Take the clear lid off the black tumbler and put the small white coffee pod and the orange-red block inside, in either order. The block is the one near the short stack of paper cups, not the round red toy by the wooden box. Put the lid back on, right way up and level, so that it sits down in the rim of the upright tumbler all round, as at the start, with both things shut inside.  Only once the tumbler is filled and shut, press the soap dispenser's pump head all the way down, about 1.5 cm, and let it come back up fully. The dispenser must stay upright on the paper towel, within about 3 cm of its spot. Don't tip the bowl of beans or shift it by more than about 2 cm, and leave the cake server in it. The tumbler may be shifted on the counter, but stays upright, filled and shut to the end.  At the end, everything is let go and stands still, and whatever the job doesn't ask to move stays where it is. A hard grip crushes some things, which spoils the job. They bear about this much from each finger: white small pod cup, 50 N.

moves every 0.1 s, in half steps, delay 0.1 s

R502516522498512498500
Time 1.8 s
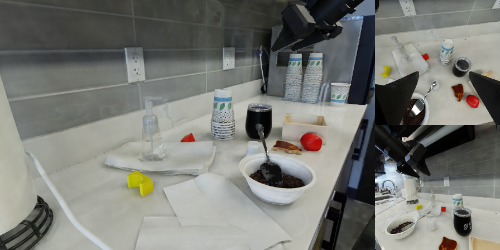C518 R558501389451563560578500563087

R502532544496522496500
R503554570491536493500
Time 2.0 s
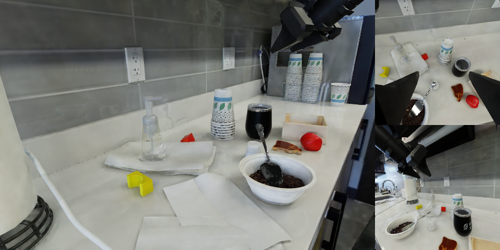C518 R558503391454564562580500560087

R506562584487546493500
R507568592487550493500
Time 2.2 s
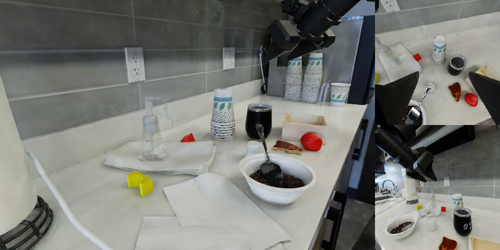C518 R558509399464567565587499549087

R507566592487550495500
R507564592488548497500
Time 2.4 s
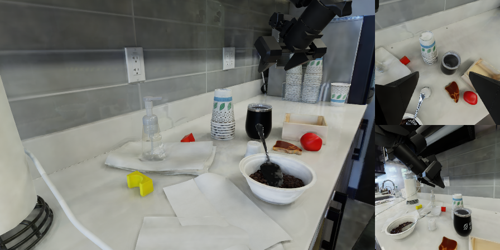C518 R559517408478571566594499533087

R505566592488548499500
R505564588488544499500
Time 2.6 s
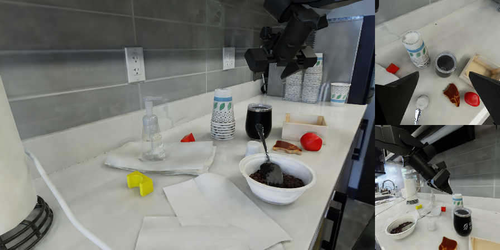C518 R559523417490575566599498517087

R506562582490540499500
R504550562494524501500
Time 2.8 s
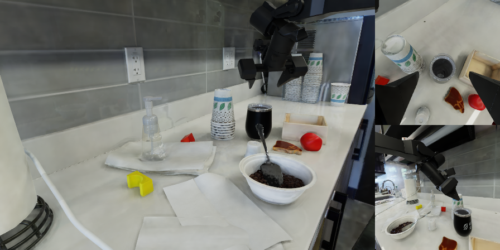C518 R559530425500577563600498502087

R504536544498510500500
R502516520
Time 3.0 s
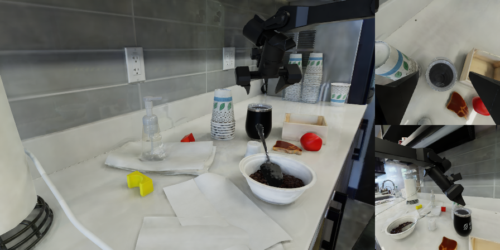C518 R560536431505579561600498494087

R501504508
hold
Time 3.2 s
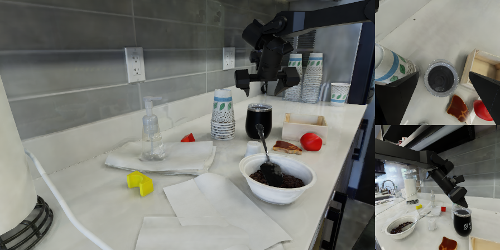C518 R560537433506579561600497494087

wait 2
R498518518500498500500
R498540536500494500500
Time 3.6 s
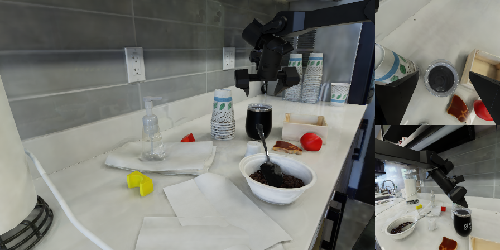C518 R560538433505579561600498494087

R497550532
R498548518
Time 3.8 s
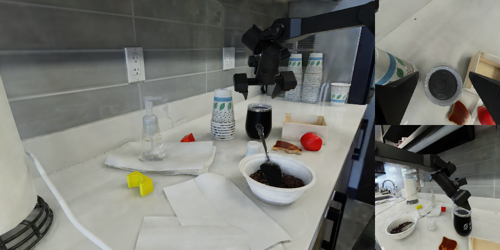C518 R560542437504579561600497496087

R497524506
R500508502
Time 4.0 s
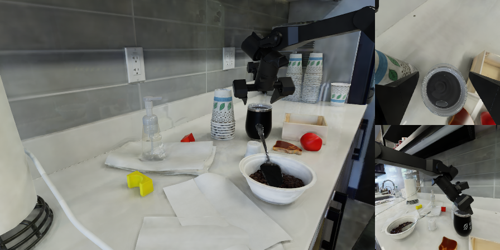C518 R560546438504579561600497497087

R500500498500500502481
R500500498500500502481
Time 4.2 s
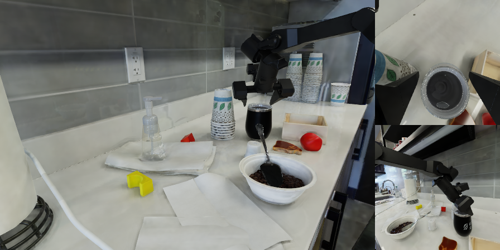C518 R560547438504579561600497497080

R500480500500500500493
R500460500
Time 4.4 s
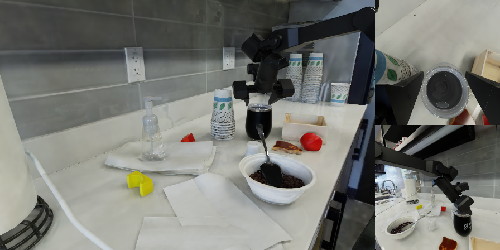C518 R560546438503579561600498497071

R499450494
R501458486
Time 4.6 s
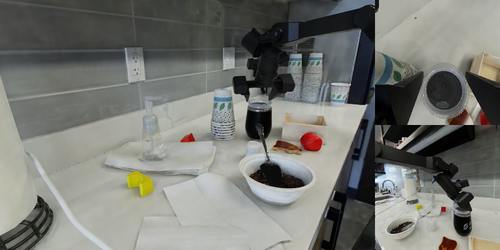C518 R560542438503579561600498497071

R499478490500500500507
R500492496
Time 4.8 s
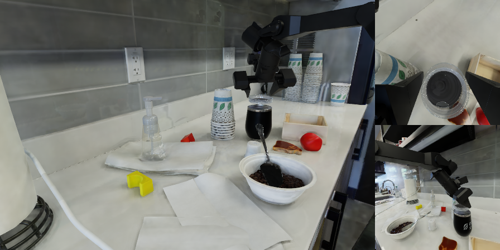C518 R560538437503579561600498497071

hold
hold
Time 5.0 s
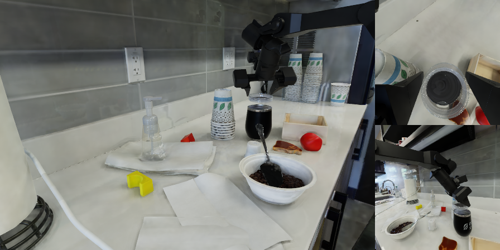C518 R559538437503579561600498497071

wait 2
R507498527504494500500
R513494553506488499500
R520496584510482501500
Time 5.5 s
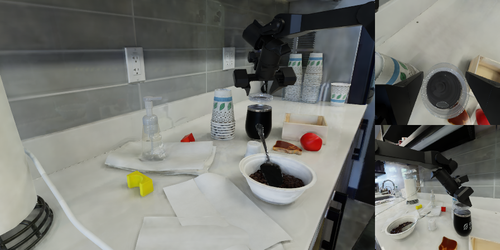C518 R560537440502578562600498499071

R522500602512480501500
R514516601512480501500
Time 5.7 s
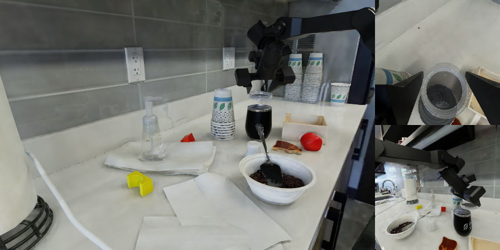C518 R563537449497576565600499505071

R505528588512480501500
R496552579512478501500
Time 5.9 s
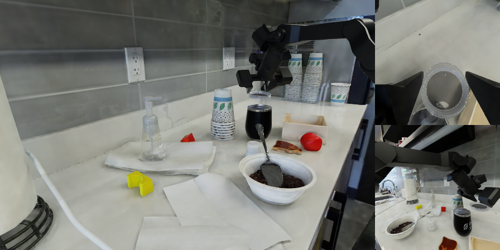C518 R564540459493573568599499512071

R492568577512476503500
R491584567508472501500
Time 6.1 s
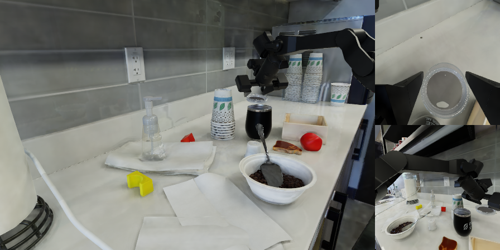C518 R564545467487570570598499520071

R488594558504466502500
R490584537500474500500
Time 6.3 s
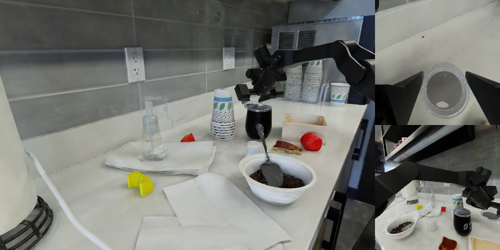C518 R563555473479569570596500529071

R494574523500484500500
R497550508500494500500
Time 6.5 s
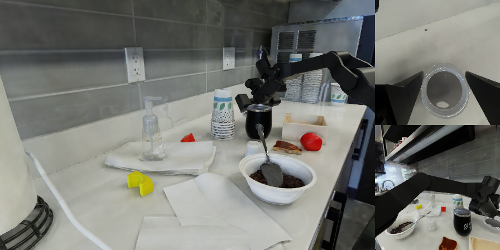C518 R562564476473569567593500537071

R498540502
R500522500
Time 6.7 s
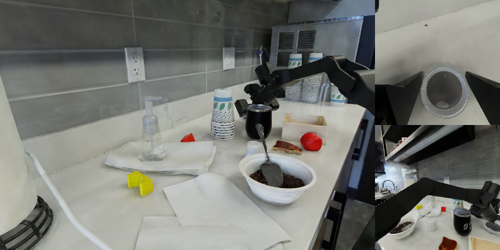C518 R562568477471569567592501539071

R500506500
hold
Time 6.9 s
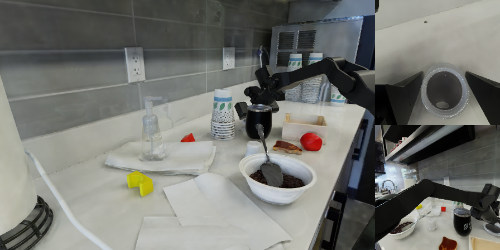C518 R562570477471569567592501539071

hold
R500500500500500500514
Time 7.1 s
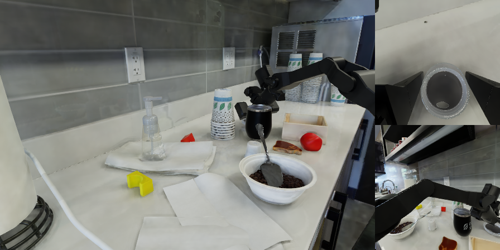C518 R562570477471569567592501539071

R500500500500500500511
R500472498500500500505
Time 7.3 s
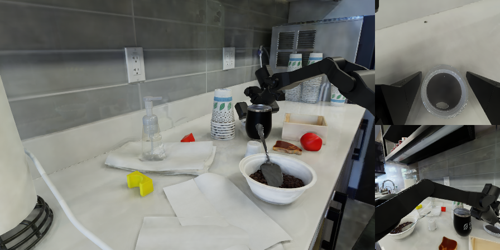C518 R562570477471569567592501539081

R500444496
R503418486502506500500
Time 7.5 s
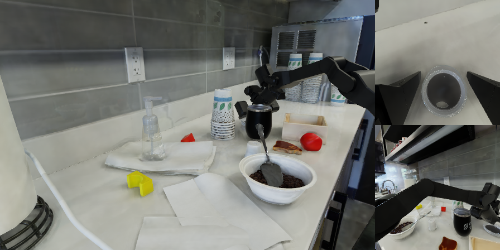C518 R562567476471569566592501539080

R504408476504512500500
R502420464502514500500
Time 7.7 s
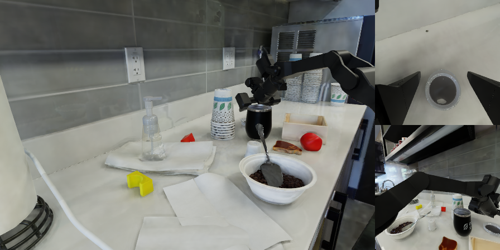C518 R562559475473568568593500537081

R500432456498512500500
R497450430492506497500
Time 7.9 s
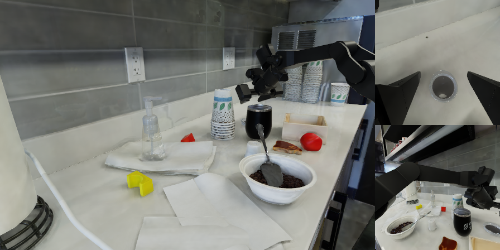C518 R562550471476568569595499533081

R491458408487502495500
R485474391483498496495
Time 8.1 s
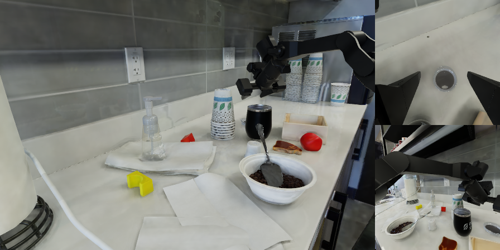C518 R562545464479571568595499531081

R482484381481496494495
R480494377479496494494
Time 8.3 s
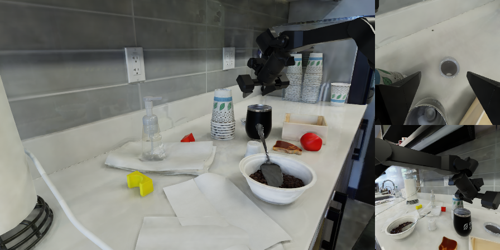C518 R560542453479575563595499532076

R478498376479496494500
R472502378479496494495
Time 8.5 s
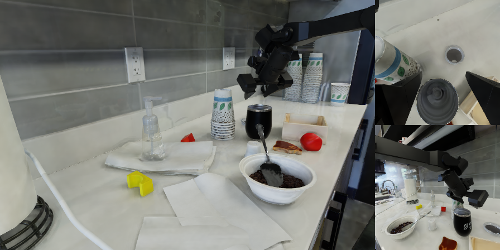C518 R558541440480579557594499533073

R468506379479494492500
R464510381481496492500
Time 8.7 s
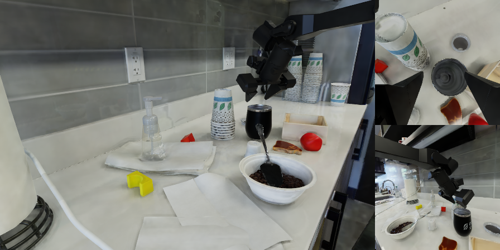C518 R555541428481584551594499535071

R462514381481496492500
R461514391483496494500
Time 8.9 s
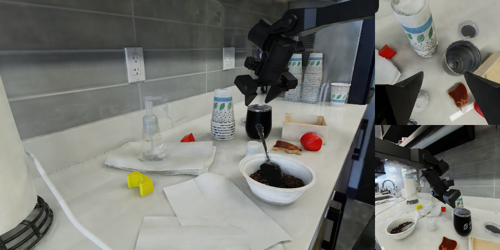C518 R552542416483587546593499537071

R464514401483498494500
R475520426487498495500
